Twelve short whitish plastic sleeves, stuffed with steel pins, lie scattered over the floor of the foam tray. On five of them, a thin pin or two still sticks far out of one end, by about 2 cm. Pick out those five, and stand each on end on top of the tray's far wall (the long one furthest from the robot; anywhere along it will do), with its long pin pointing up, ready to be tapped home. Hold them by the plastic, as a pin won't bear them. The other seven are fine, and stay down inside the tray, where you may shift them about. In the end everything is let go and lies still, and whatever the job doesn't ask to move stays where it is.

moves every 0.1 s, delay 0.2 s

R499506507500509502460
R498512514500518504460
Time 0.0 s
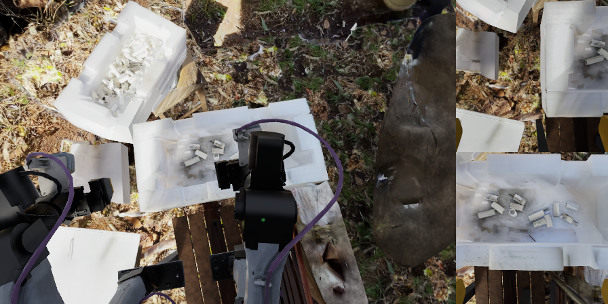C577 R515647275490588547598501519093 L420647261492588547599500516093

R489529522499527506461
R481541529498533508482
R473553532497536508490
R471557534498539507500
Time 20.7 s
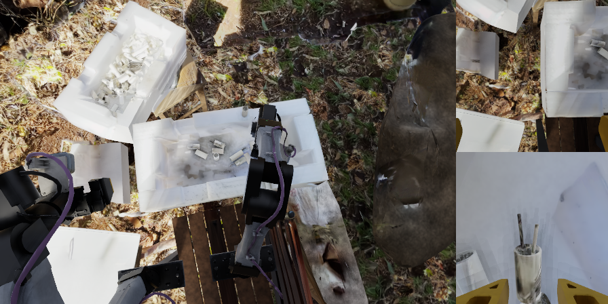C577 R537735301513599495465500407030 L420647261492588547599500516093

R501516502
R500516501
R500516500
R500516500
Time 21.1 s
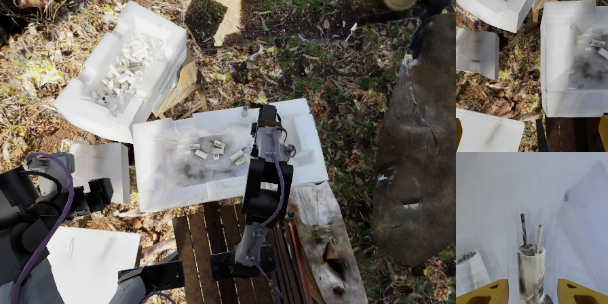C577 R537735302513599496465501407030 L420647261492588547599500516093

R501516499
R500513498
R500506499
hold
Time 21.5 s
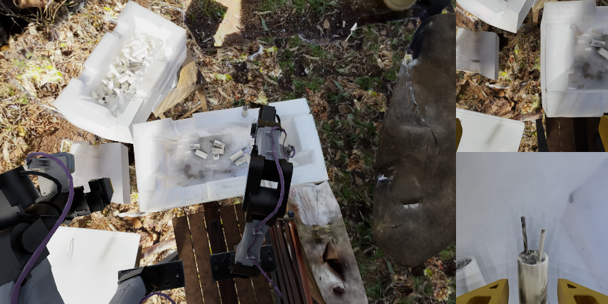C577 R537738302513599496465501407030 L420647261492588547599500516093

hold
hold
hold
R500499500500500500470
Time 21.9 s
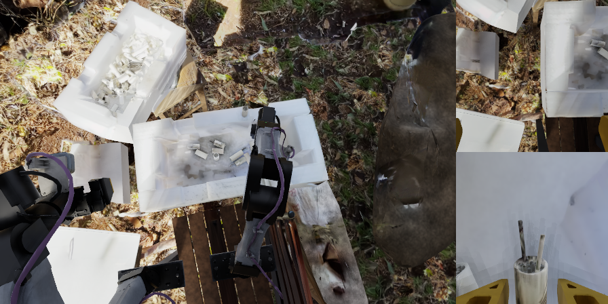C577 R537739302513599496465501407030 L420647261492588547599500516093

R500499500500500500470
R500499500500500500482
R500499500500500500481
R500499500500500500481
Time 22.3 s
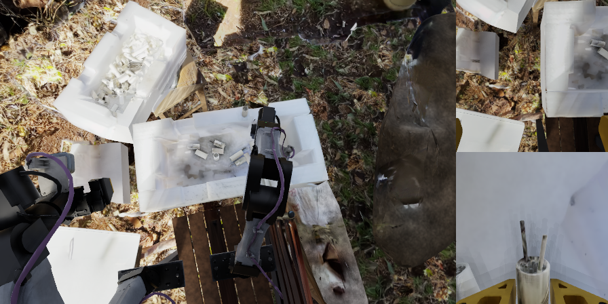C577 R537739302513599496465501407020 L420647261492588547599500516093

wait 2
R500489501501500500490
R500479503503500500490
R500457501502494501490
R499434500501489501490
R499416503499471503490
R499408508497455505490
R499422508496445506490
R499438504494440506490
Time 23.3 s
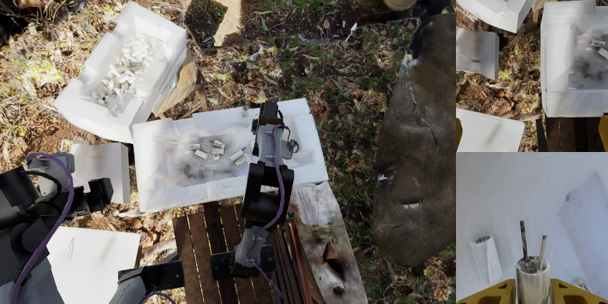C577 R538726304514599498479501402020 L420647261492588547599500516093

R498456499492439507490
R498463500494438507490
R498472501495438507490
R498481501495437507490
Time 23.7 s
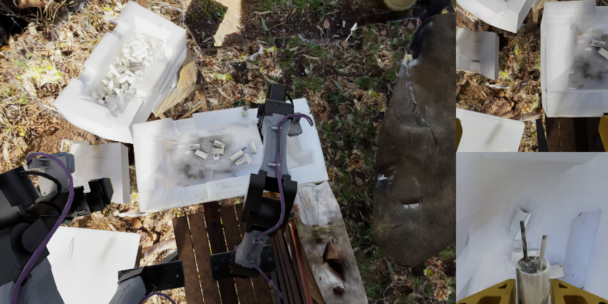C577 R539709308512599501532498405020 L420647261492588547599500516093

R498487501496437507490
R498493502497437507490
R498500501497437506490
R498504502498437506490
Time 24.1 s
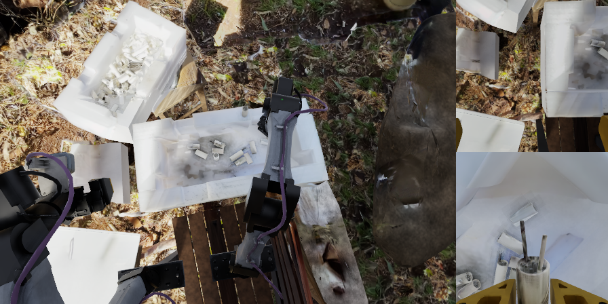C577 R541703309508600503579496439020 L420647261492588547599500516093

R498507502499437507490
R499510502500438507490
R499515501502438507490
R499519501503438507490
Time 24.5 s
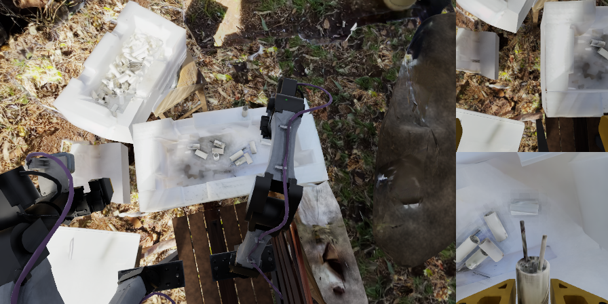C577 R542705308504600502600496494020 L420647261492588547599500516093

R498523502504437507490
R499523505507437507490
R500527505508437507490
R500530504509438507490
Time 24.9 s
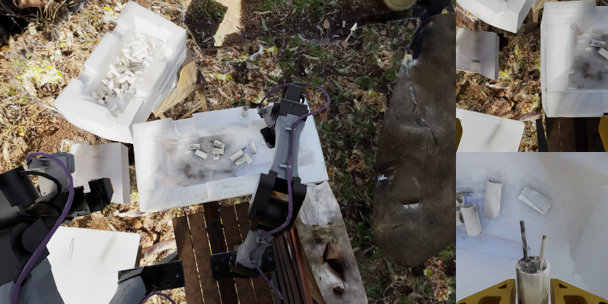C577 R543710306499600500587501550020 L420647261492588547599500516093

R501534504510439507490
R500537504510440507490
R500540503509446507490
R499540502509452507490
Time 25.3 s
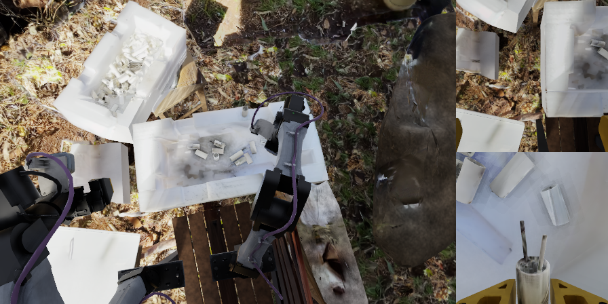C577 R545720303495600500546503589020 L420647261492588547599500516093

R498537502507467508490
R497533502506480507490
R495526503504490507490
R493521501502496507490
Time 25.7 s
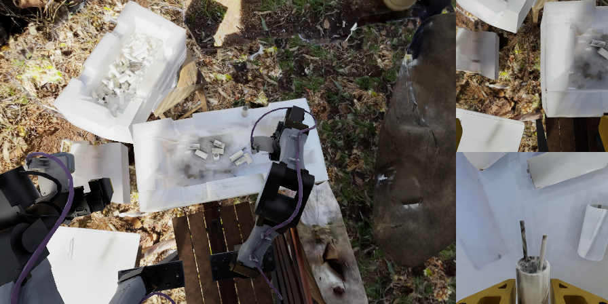C577 R547732300492600498506502600020 L420647261492588547599500516093

R493513503502499507490
R493508503503500507490
R493504503503500506490
R493503503503500506490
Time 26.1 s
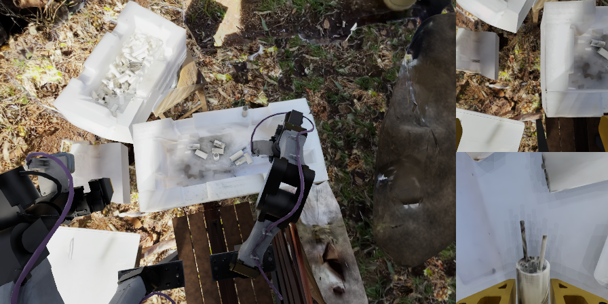C577 R547738299491600497500503600020 L420647261492588547599500516093

R494502503503500506490
R493502503502500506490
R494501502502500506490
R495501501501500504490
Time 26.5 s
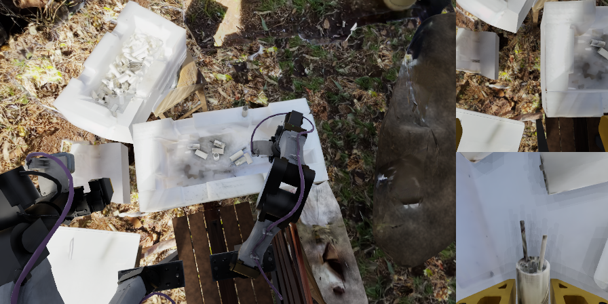C577 R546738299490599498501502600020 L420647261492588547599500516093

R497501501
R498501500
hold
hold
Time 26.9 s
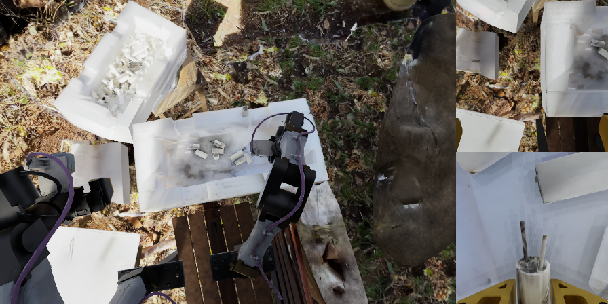C577 R545739300486599500501500600020 L420647261492588547599500516093

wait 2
R501500500500500500514
R501500500500500500514
R501500500500500500512
hold
